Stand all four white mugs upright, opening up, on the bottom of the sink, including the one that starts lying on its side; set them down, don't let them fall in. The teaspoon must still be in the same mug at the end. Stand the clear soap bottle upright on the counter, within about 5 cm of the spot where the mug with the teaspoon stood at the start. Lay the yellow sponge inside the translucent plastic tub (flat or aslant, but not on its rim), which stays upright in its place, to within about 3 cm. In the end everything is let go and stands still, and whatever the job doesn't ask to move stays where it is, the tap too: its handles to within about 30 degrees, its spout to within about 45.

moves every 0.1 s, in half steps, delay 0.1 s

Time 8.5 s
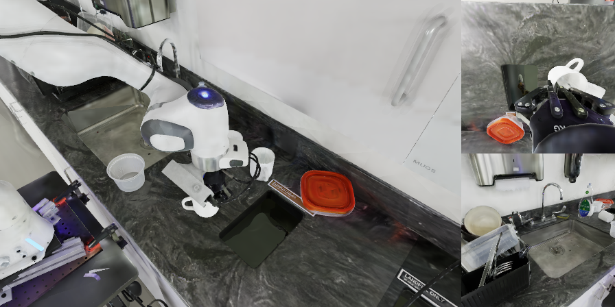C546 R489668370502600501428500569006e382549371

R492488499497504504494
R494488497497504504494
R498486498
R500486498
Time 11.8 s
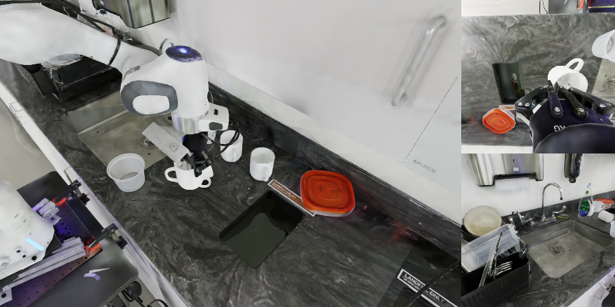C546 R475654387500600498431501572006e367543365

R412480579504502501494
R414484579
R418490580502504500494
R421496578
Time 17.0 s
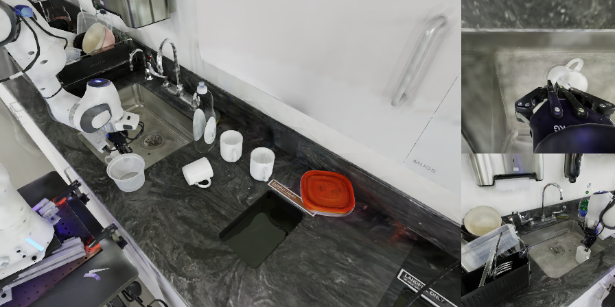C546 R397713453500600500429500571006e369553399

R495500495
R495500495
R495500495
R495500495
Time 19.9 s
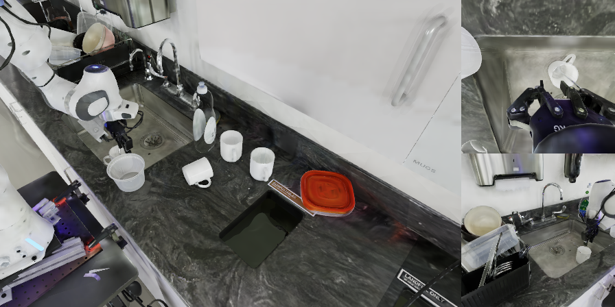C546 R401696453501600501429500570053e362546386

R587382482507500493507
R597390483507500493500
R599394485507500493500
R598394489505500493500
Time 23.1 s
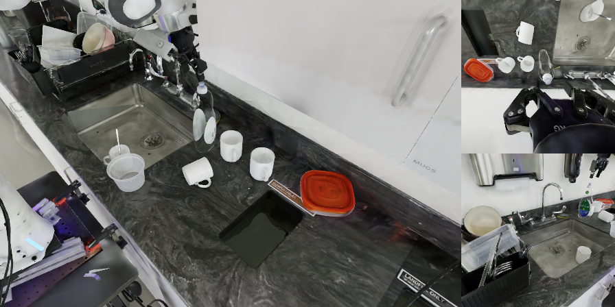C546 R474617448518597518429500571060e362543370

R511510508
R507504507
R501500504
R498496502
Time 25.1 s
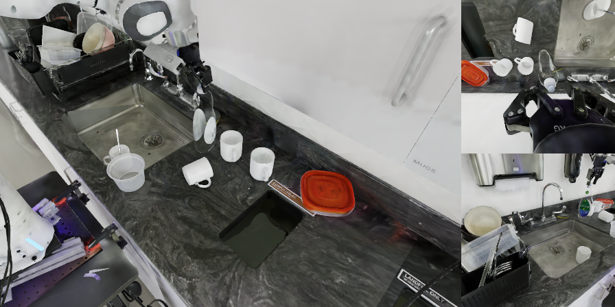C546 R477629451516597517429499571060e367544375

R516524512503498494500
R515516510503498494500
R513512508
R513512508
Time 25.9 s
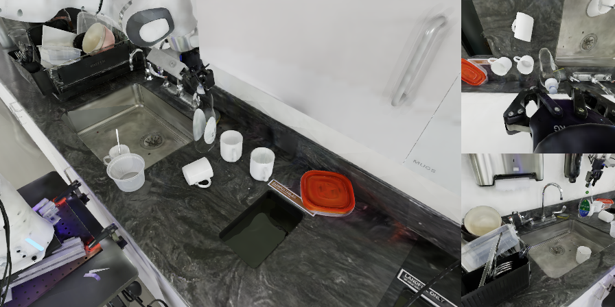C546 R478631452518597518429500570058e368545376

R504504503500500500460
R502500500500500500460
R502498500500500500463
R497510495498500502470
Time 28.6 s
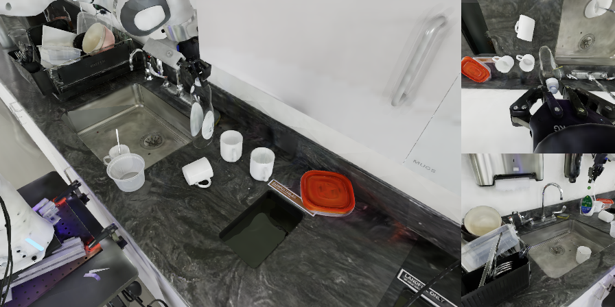C546 R477624450518597518429500570030e366544374

R504506501
R504504501
hold
hold
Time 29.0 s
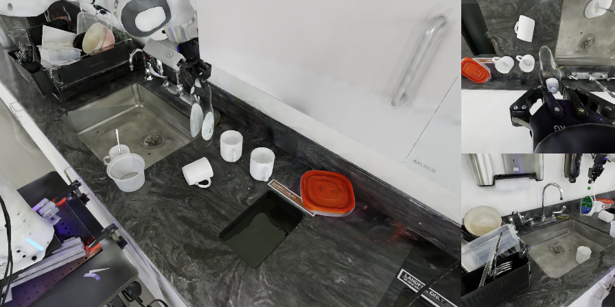C546 R477624450518597518429500570030e366544374

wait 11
R487486478500502500490
R474472456
R460460438500504500490
R442454419
R428456407501504504490
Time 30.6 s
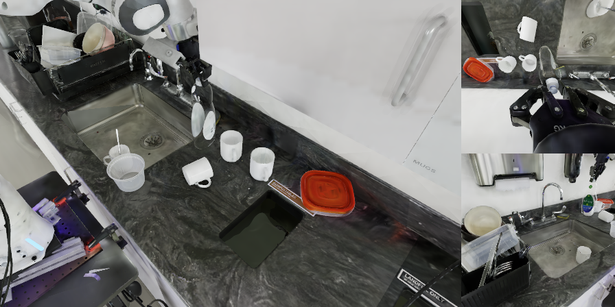C546 R478621447520596518430501571030e364543371

R421460402501504504490
R419464398499504504490
R419468398499504504490
R421470400499504504490
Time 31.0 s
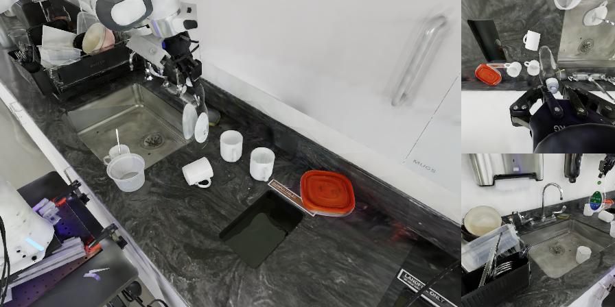C546 R472614435521596518431501573030e356541362

R429474399
R437476397
R444478395499502504490
R460486396
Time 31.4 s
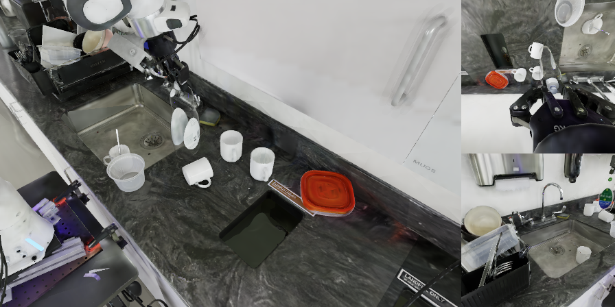C546 R466608419521596517434501575030e346541353

R474494395
R486502397499494504490
R501512401499492504490
R513520409499490504490
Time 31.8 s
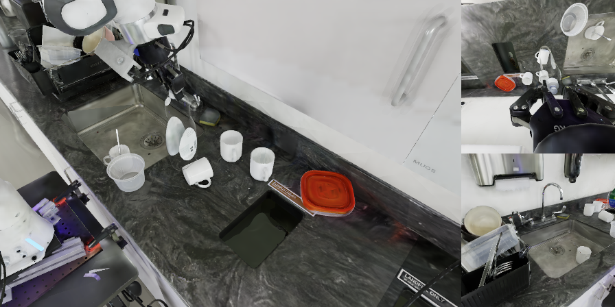C546 R466606406522596517435501576030e342542348

R520526414499490506490
R529534421499490504490
R536540426499490504490
R546544432499490504490
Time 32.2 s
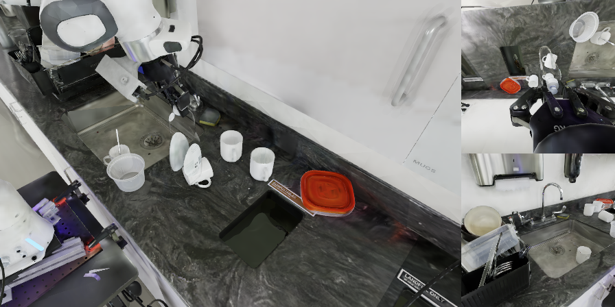C546 R471609393521596517434501575030e343542347

R553548439502490502490
R556552443502490502490
R555554449504492503490
R543540470504492503490
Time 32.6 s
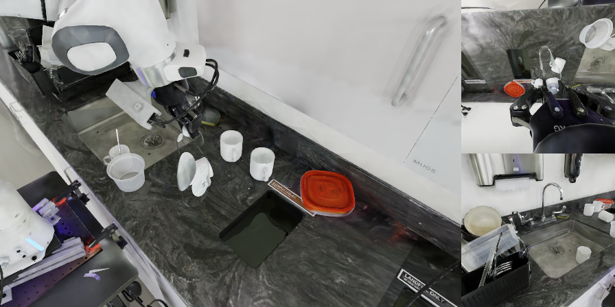C546 R478615381519597516432502573030e347542348

R535542479504494501490
R528542486504494501490
R524540489504494501490
R515542496506494501490
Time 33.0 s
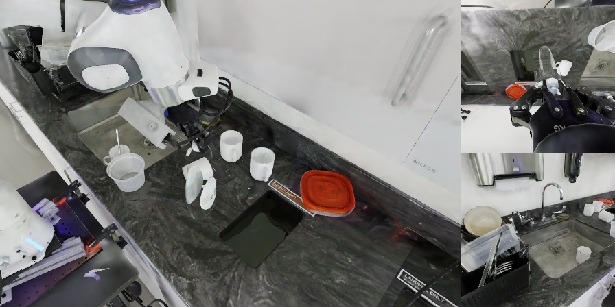C546 R483622376519597515431502572030e353542351

R510538501506496501490
R505536507506496499490
R501532508506496499490
R497530510506496499490
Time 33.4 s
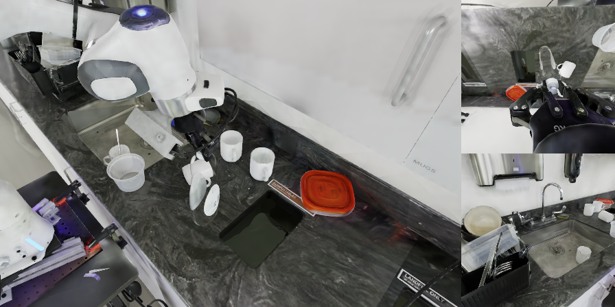C546 R485627375519597515430502572030e355542353

R495530509506496501490
R493528509506496501490
R495528509508496499490
R495524507508496499490
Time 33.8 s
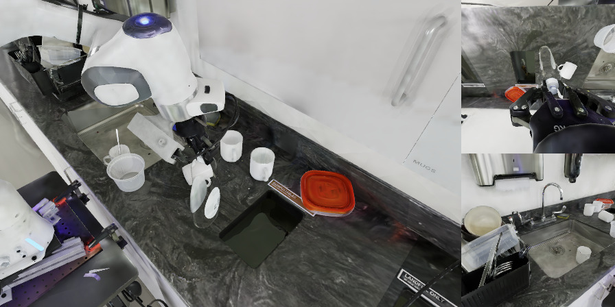C546 R485629375518597515430502572030e356542353

R495518507508496499490
R493512507506496499490
R495510509506496499490
R495508509506496501490
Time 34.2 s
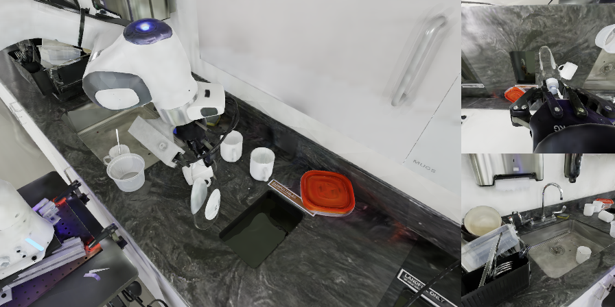C546 R485631375519597516430502571030e357542353

R493508509506498501490
R495504505
R495504505
R495504505
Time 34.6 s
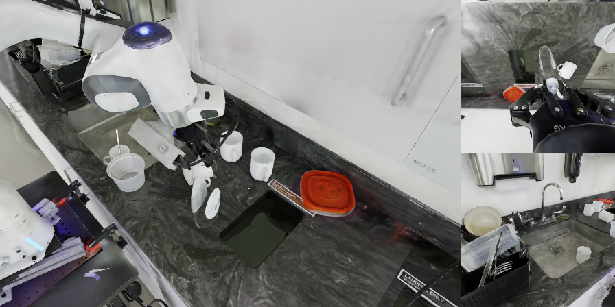C546 R485631375519597518429501571030e357542353

R493504507
R493504505
R493504505
R494504503
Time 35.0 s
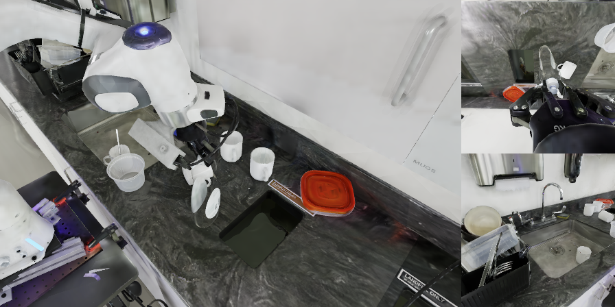C546 R485631375519597518429500570030e356542353

R494504501
R496504501
R496504501
R496504501
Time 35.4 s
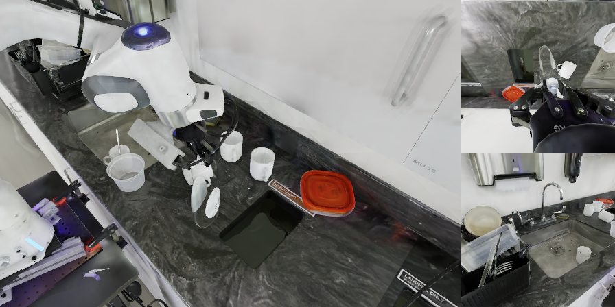C546 R484631376519596519429500570030e356542353

R498504502
R498504500
R498504500
R498504500
R498504500
R498504500
R498504500
R498504500
R498504500500500502530
R498504500500500502530
R498504500500500502530
R502498498498500500522
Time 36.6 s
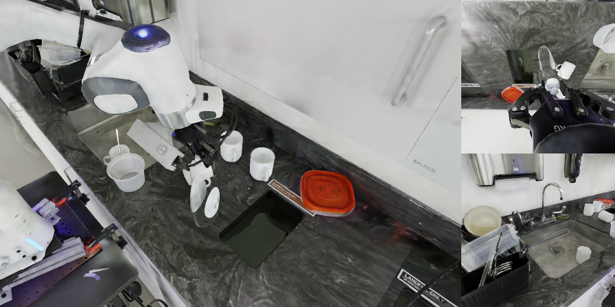C546 R483633376517597519429499570043e356542353

R511486495498502498513
R515482494
R515482494
R513484494
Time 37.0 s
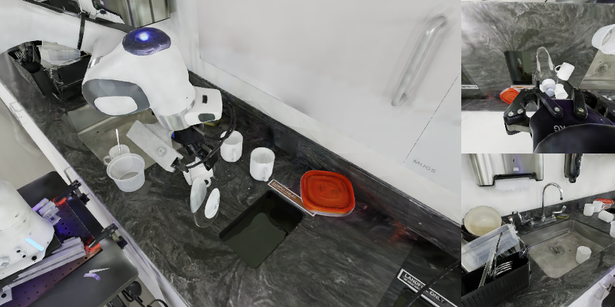C546 R483633376517597519429499570060e356542353

R509490495
R503498494
R501502496
R499504496
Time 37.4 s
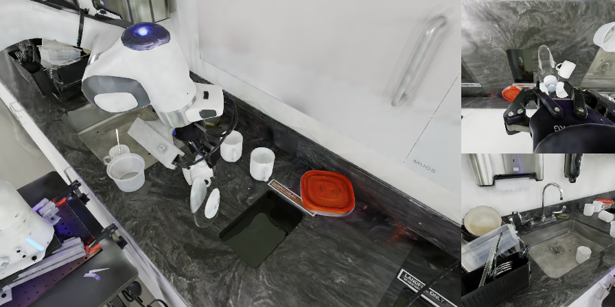C546 R484631376519596519429500571060e356542353

R499504496
R492460487
R483418479
R469402494496500497471
R454402512497500494471
R441438544495500489475
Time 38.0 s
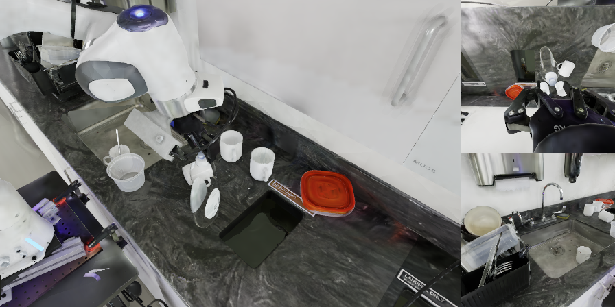C546 R484621375520597516430502571047e353542351

R434472566494500487485
R429502579492500485495
R436522584490500484500
R444532585492500483500
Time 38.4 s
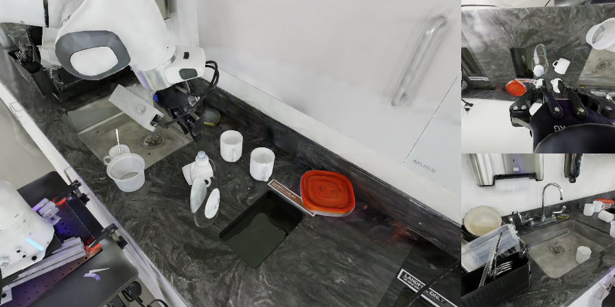C546 R477617384524596512431508571032e346542348

R450536582492500483500
R461540579492500485500
R467542578494500487500
R475544577493500489500
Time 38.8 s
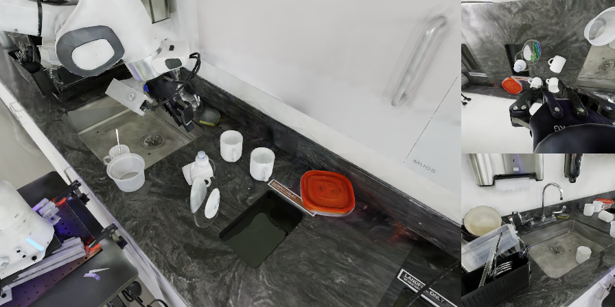C546 R471623399530595506432517571032e343542349

R489548577495500493500
R504554577494500497500
R515558579494500501500
R532558579493500505500
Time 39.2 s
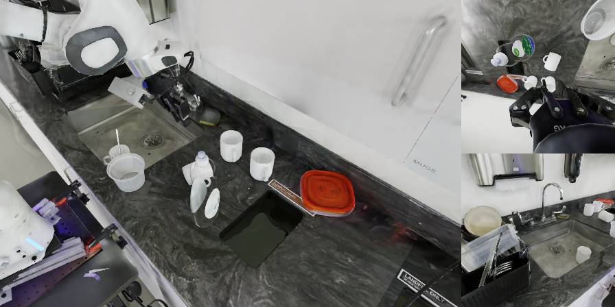C546 R469630410531595504432519571032e346541354

R545556581495500509500
R553552584496500512500
R561552585498500516500
R561552585500500518500
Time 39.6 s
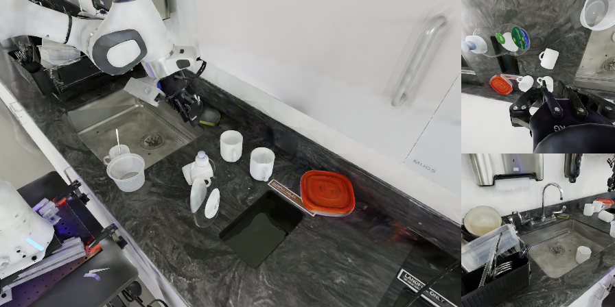C546 R473637418528596501431519570032e355541362

R561552583499500522500
R562552581501498524500
R562550581500496526500
R562548581500496526500
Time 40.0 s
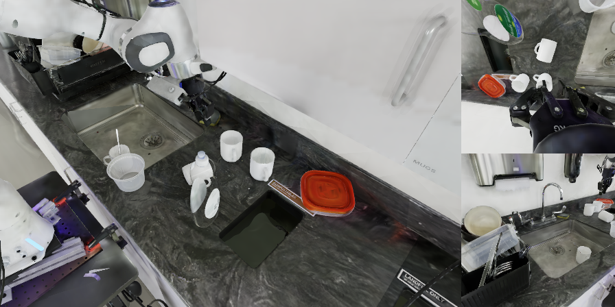C546 R482645428519598500432513572032e369545374

R560548579501496524500
R555546572501496522500
R546542563502494518500
R539534552502494516500
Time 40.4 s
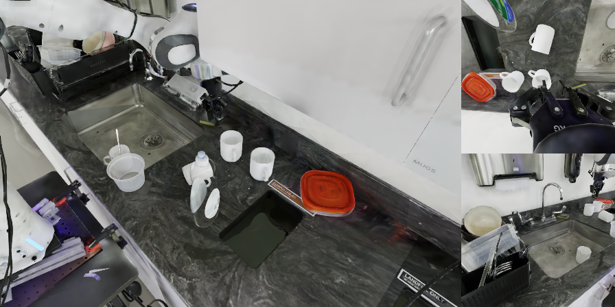C546 R490653439508600498431507572032e383553385

R530524545504494515500
R520512533504496513500
R513510526505496511500
R507510523505496509500
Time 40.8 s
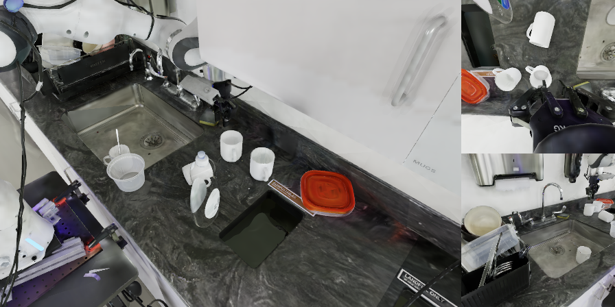C546 R494657442505600498431505572032e389558390

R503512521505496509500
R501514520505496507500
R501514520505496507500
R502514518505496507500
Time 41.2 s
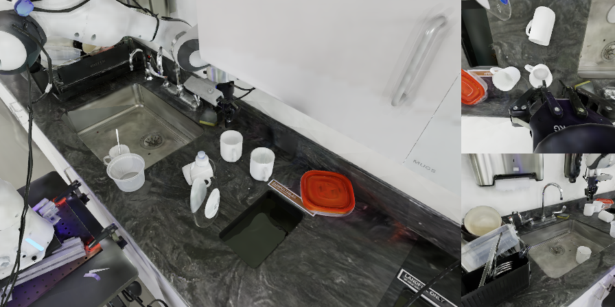C546 R495659444503600497431504572032e391560391

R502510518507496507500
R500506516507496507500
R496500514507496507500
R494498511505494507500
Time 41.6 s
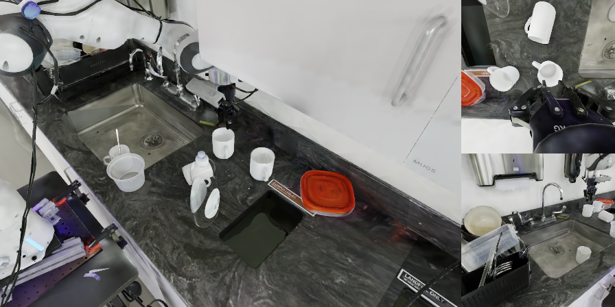C546 R496661445503600497431504572032e393562392

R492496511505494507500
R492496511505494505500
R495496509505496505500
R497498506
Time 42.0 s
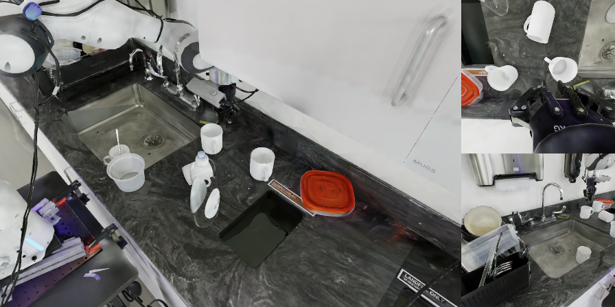C546 R496661446501600499429501571032e393562392

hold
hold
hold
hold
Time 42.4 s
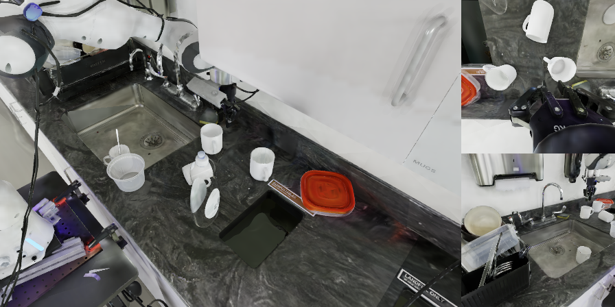C546 R496661446500600500429500570032e393562392

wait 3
R472504510505500493500
R446510523512502487500
R423514530517502482500
R401514529519502480500
R388510525519504478500
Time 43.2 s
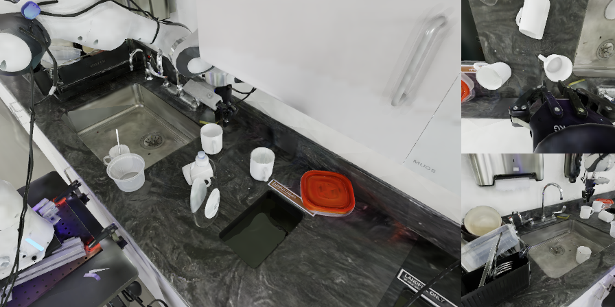C546 R491664452505600506428499569032e390559391

R386508519519504478500
R412524508514504484500
R439540500512504489500
R469546494507506493500
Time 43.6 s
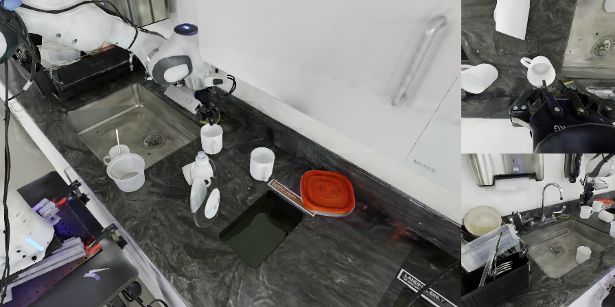C546 R479668456512598513428499569032e383554389

R487548494505506493500
R496544499503504494500
R499542504503502494500
R499530506503502494500
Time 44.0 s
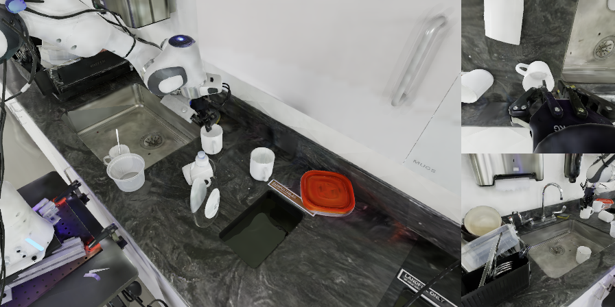C546 R478675455512598513428500570032e383555390

R499518506503502494500
R497508504503502494500
R498502502503502494500
R498500502503502494468
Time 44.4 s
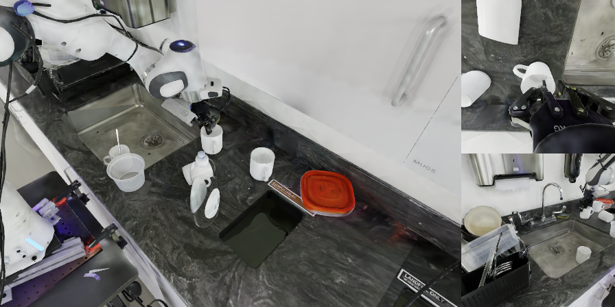C546 R478677456513598513428500570032e385556391

R498500502503502496468
R496502501503502496471
R494502501502502498481
R492500499502502498491
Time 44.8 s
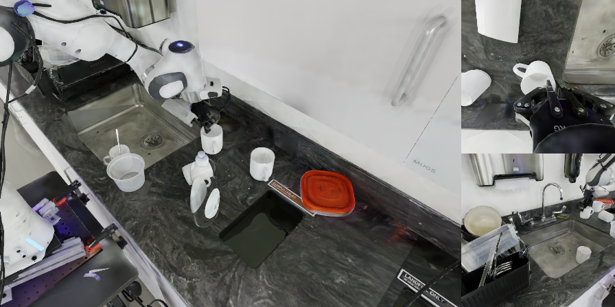C546 R479677456515598514429500570007e384556391

R492500497500502500493
R492500497500502500493
R492500497500500502493
R492500497
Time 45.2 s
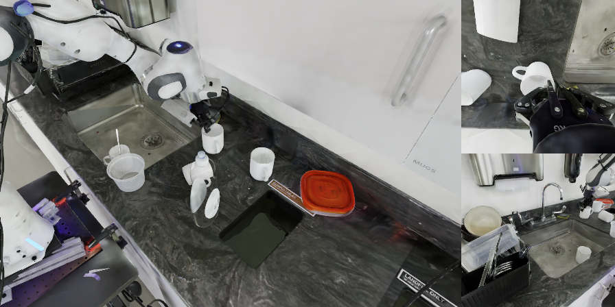C546 R479677456516598515429501570007e384555390

R492500497
R494502497
R494502497
R496486497
R496468497
R488456500500502502493
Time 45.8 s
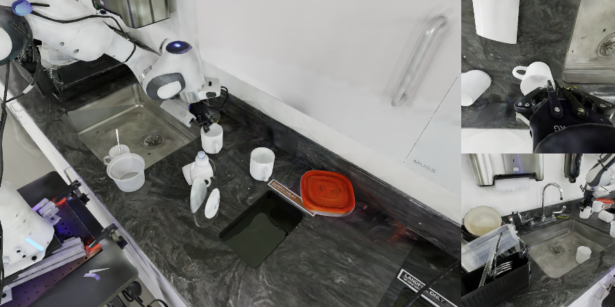C546 R478677456515598515429500570007e384555390

R482444502500504502493
R488448502
R496454499
R505464495
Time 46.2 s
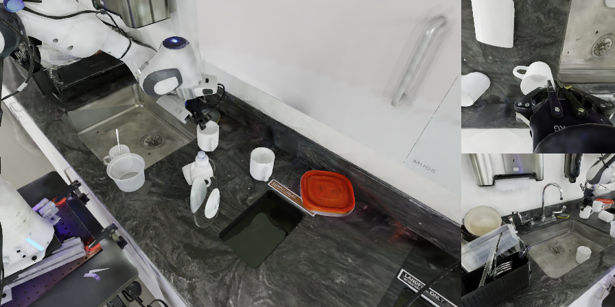C546 R474673457513598515430498572007e381553389

R511470493
R515474494
R515474496
R514474498
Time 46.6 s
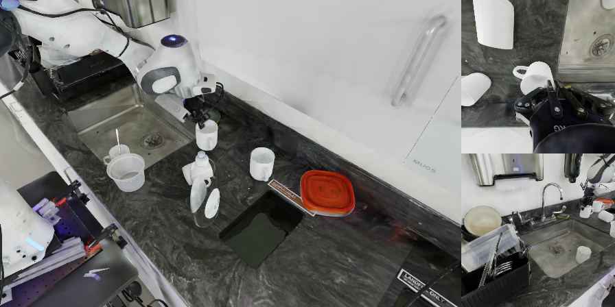C546 R474672457514598515431498572006e380552388

R512480500
R510488501
R508496501
R506504503
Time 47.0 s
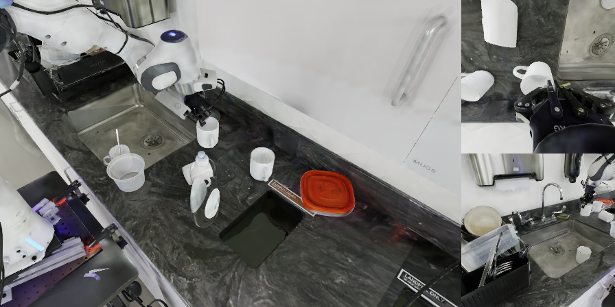C546 R475669456514598515430499572006e380552387

R504506503
R504506503
R504506503
R504506503
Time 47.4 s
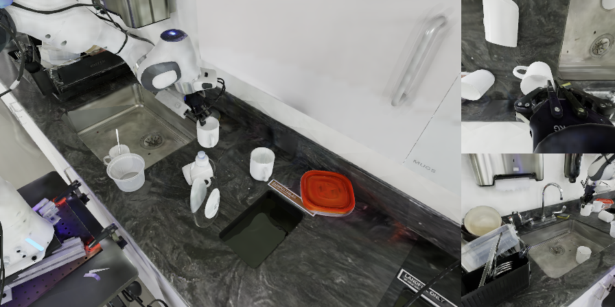C546 R475669456514598515430500572006e380552387

R504506503
R504506503
R504504503
hold
hold
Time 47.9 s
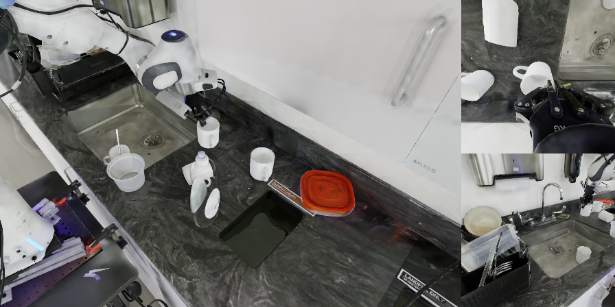C546 R476670456514598514430500572006e380552388

hold
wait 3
R469496504500508498494
R440492510500516498494
R417490513500522498494
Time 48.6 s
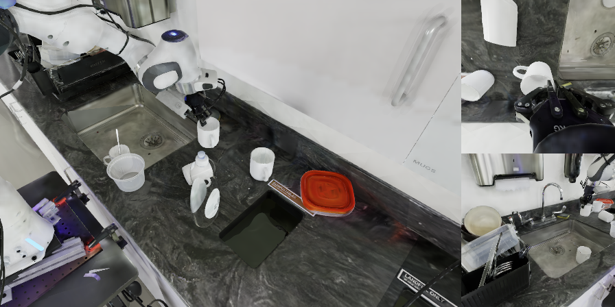C546 R474670458515598513433500574006e379552388

R398488510502524498494
R390484505502526498494
R389484499503526496494
R388488495505526497494
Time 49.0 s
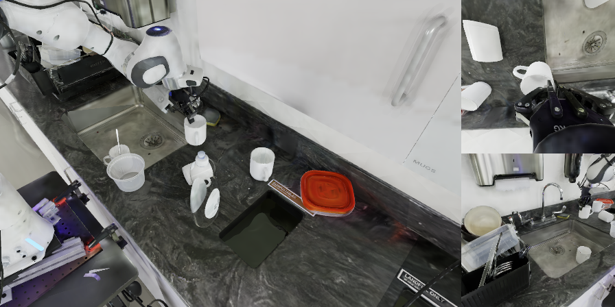C546 R461670462516598510443501582006e374549387

R388492493505528497494
R388496491505528497494
R391508487505528497494
R393516487506528497494
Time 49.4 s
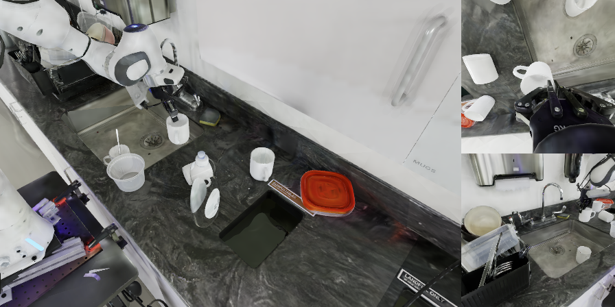C546 R448670463518598507454502589006e368547384

R393524485506528499494
R399538482506528499494
R406546479506528499494
R412554476506526499494
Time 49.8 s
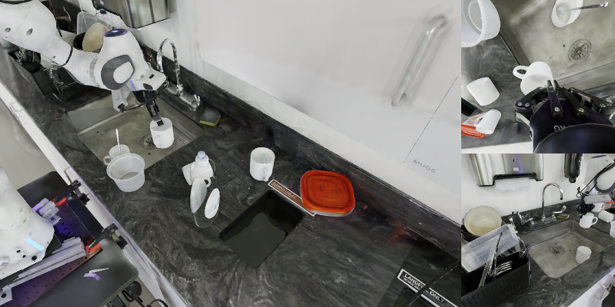C546 R433676462520598504470502595006e364545383

R420560469506526499494
R424564463504524499494
R429568462504524501494
R433572459504522501494
